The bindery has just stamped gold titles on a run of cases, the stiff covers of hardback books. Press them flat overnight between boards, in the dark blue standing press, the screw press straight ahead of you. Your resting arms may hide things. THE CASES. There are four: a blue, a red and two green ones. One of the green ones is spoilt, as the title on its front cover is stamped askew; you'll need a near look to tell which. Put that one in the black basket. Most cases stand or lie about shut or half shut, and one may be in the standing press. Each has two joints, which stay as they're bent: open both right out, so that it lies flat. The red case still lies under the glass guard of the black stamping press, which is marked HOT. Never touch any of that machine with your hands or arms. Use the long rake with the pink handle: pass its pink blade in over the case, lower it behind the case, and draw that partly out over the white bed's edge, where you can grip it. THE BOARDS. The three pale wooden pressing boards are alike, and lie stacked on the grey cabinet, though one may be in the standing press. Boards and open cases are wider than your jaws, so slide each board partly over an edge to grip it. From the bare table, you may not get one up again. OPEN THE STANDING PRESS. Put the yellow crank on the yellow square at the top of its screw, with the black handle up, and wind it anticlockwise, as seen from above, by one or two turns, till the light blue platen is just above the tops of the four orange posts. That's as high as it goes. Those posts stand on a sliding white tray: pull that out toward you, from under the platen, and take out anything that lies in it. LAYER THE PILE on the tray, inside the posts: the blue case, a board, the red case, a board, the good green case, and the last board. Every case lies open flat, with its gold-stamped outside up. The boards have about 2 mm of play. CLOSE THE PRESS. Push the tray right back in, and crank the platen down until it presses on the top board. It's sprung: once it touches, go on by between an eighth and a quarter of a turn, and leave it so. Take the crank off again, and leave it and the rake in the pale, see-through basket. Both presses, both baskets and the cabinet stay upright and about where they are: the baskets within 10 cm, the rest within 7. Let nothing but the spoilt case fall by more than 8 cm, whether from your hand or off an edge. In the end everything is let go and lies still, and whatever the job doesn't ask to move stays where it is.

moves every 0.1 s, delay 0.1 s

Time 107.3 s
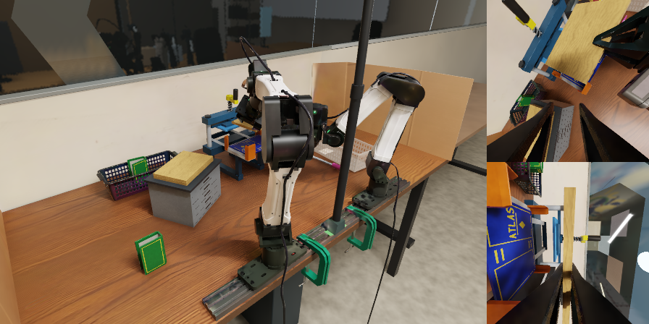C528 R520602515416501554500400501009 L503591489480571568588543481038

R485522503500504500492 L496476505501499475500
R489513504500503501492 L499479505502500480500
R492504502 L499480506502500478506
R494492500 L498480506501500475506
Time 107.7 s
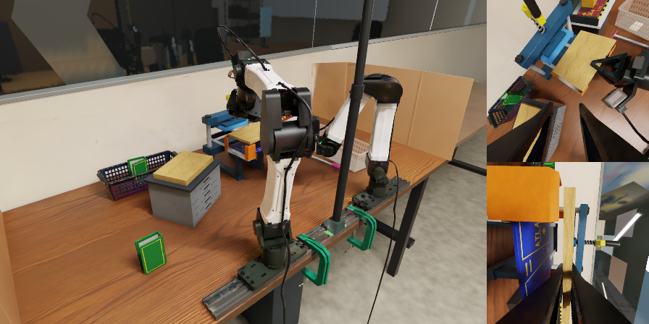C528 R517612516417504556496400502009 L500587490493576565596523483040

R495489500501501503492 L493479509501499472506
R495489500501501503492 L494480511501499471500
R495489500501501503492 L494482513501500471500
R495489500501501503492 L494484514502500472500
